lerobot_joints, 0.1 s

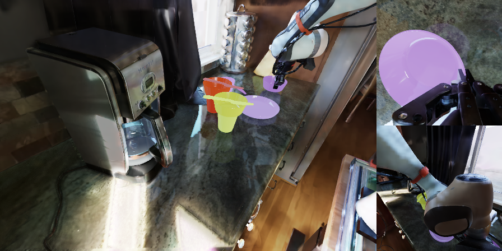R joints 1 19 -38 -127 11 157 -69, 478 -387 53, 12 -24 -96, -40 87 -27, 3. Camera 260 548 450, 52 -61 -61, -76 -65 1
{"j1.pos": 1.1, "j2.pos": 19.3, "j3.pos": -38.2, "j4.pos": -126.7, "j5.pos": 11.5, "j6.pos": 156.5, "j7.pos": -69.1, "grip.pos": 3}

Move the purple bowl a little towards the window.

{"j1.pos": 3.0, "j2.pos": 17.0, "j3.pos": -40.3, "j4.pos": -127.0, "j5.pos": 8.8, "j6.pos": 153.9, "j7.pos": -66.8, "grip.pos": 0}
